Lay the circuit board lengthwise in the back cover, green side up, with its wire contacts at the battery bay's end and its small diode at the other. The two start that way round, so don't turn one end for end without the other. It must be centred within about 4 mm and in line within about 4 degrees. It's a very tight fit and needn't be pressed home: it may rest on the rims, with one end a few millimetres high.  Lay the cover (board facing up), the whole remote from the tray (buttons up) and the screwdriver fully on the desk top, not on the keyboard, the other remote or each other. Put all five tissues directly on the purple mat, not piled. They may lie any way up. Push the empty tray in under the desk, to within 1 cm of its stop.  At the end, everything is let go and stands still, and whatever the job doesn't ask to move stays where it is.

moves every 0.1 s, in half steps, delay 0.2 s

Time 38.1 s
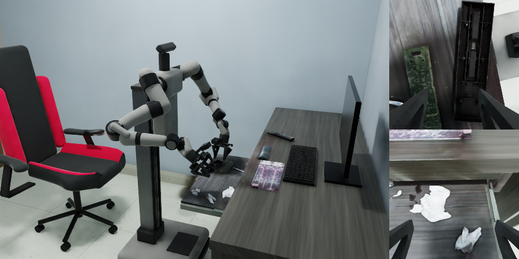C520 R521690609578554468463499407089e403648638 L536709688480593469415500553055e520636783

L525494497505492496500
L522492496505494496500
L518494498506494498500
L518494498503494497500
L516496498503496497500
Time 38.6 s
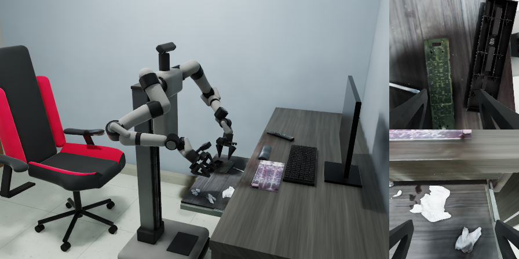C520 R521690609578554468463499407089e403648638 L541708687483594471412499548055e522636780

L519496499503494497500
L519494499503494497500
L515496499
L509498501
L505498502
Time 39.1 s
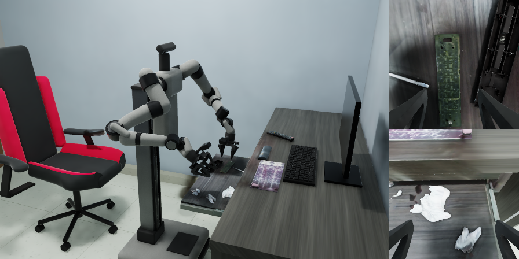C520 R521690609578554468463499407089e403648638 L544707686485595473411499545055e523636779

hold
hold
hold
hold
hold
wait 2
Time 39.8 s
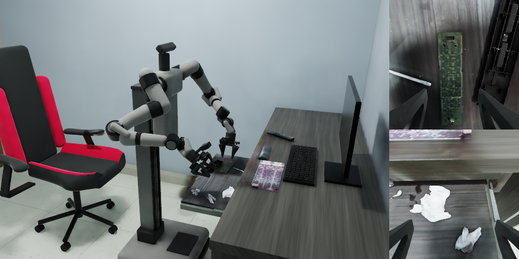C520 R521690609578554468463499407089e403648638 L545707686486595473411499545055e523636778

L497514492
L497532486502498499500
L493542481
L487540481
L486534484
L488528485
L490516489
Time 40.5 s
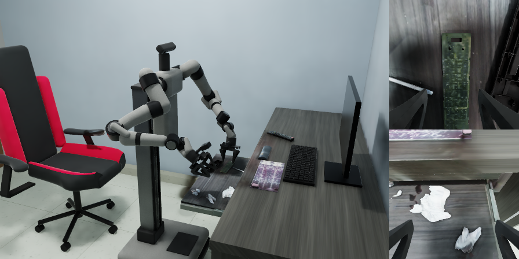C520 R521690609578554468463499407089e403648638 L546714684487596475410499543055e522640774

L488514490
L492514490
L490518491
L490518491
L488518491
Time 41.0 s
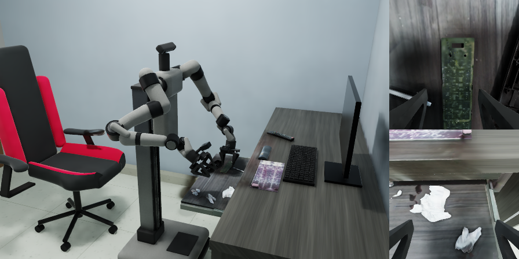C520 R521690609578554468463499407089e403648638 L545717682487596474409499542055e522642772

L488514491
L491510493
L492504495
L492502495
L492502495
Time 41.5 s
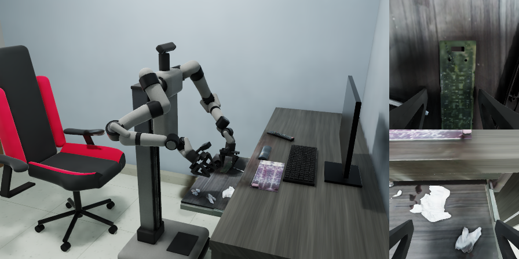C520 R521690609578554468463499407089e403648638 L545720682487596475409499542055e521644771

L492502495
L494502496
hold
hold
hold
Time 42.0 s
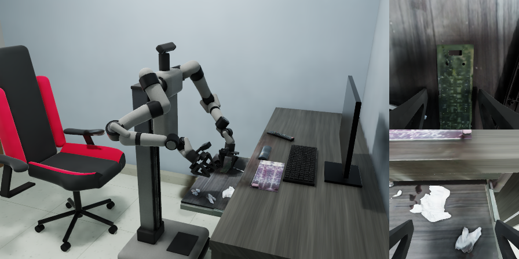C520 R521690609578554468463499407089e403648638 L544721681487596474410499543055e521644771

hold
L496500501
L494502502
L495502504
hold
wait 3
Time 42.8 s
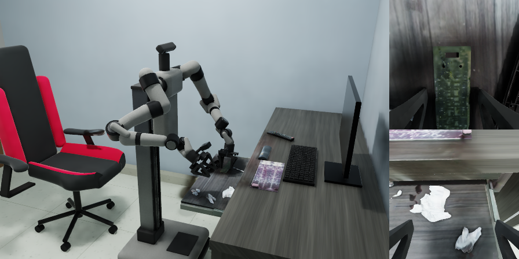C520 R521690609578554468463499407089e403648638 L543721681487596474410499543055e520644771

L501498502500498500474
L500498500500498500474
L500496500500498500485
L502496499500498500493
L500498500500498500493
L500498500500498500493
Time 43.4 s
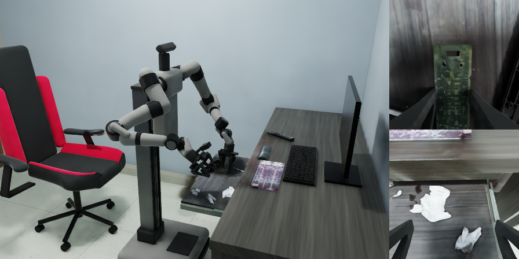C520 R521690609578554468463499407089e403648638 L543721681487596474410499543036e520644771

L500478500
L500456500
L476454509502510499490
L449460519506518498490
L457480518506514500504
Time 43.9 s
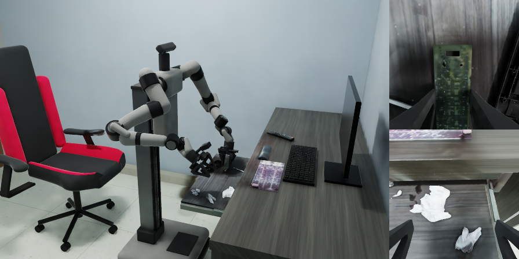C520 R521690609578554468463499407089e403648638 L543716681488596473410501543036e521643773

L463492520506512500500
L463494522505516496490
L448496521506518498490
L471498513504510499504
L482500502504506499500
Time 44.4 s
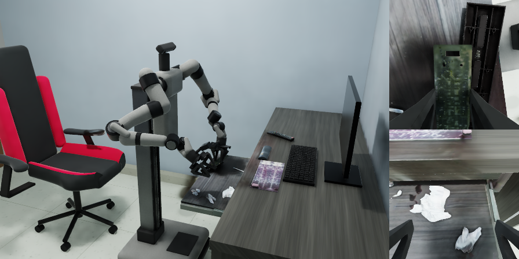C520 R521690609578554468463499407089e403648638 L530713685486597478417500555036e522638776

L482502498504506499490
L473506495503508501490
L479504495502506499504
L489504493
L491506493502500499490
